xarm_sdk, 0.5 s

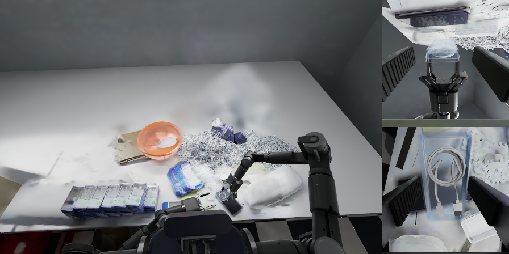R 408 -220 87, -8 23 -97, 95 33 0, 62. L 382 -132 83, 30 -92 -24, 95 31 0, 74. Camera -88 20 1280, 67 -3 -74, -6 -100 -1
right.set_servo_cartesian([407.9, -219.7, 86.8, 180.0, -13.8, 109.0])
right.set_gripper_position(702)
left.set_servo_cartesian([382.2, -131.9, 83.0, -179.3, 76.0, 109.0])
left.set_gripper_position(838)

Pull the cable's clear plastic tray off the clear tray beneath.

right.set_servo_cartesian([408.0, -219.7, 86.9, 180.0, -13.8, 109.0])
right.set_gripper_position(659)
left.set_servo_cartesian([386.5, -156.6, 79.3, -179.4, 76.2, 109.0])
left.set_gripper_position(850)
